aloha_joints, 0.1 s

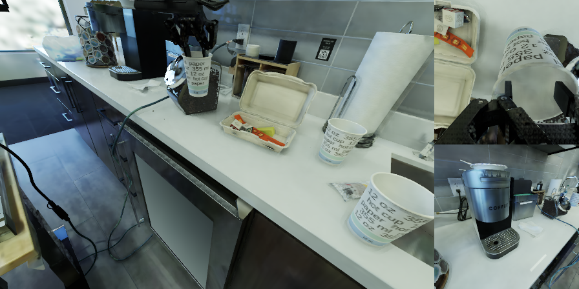R joints -32 3 2 -116 25 134 -68, 583 -269 221, 41 13 -90, -36 93 -3, 53. Camera 206 -686 302, 64 53 -56, 68 -73 9
[-0.554, 0.056, 0.035, -2.018, 0.436, 2.347, -1.180, 0.60]

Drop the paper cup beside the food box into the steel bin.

[-0.542, -0.090, 0.050, -1.999, 0.384, 2.263, -0.949, 0.60]
